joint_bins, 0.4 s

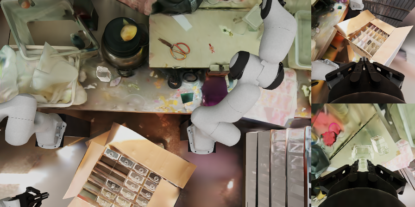R joints -32 34 12 -58 -1 82 -25, 624 -729 368, -11 14 -98, -65 -76 -4, 26. L joints -95 -78 -66 -145 -39 105 -100, -360 335 301, 13 -50 -85, -97 -26 0, 1. Camera -89 -187 1456, 17 1 -99, 4 -100 0

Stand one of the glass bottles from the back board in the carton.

128 128 128 128 128 128 128 1 128 128 128 128 128 128 128 1
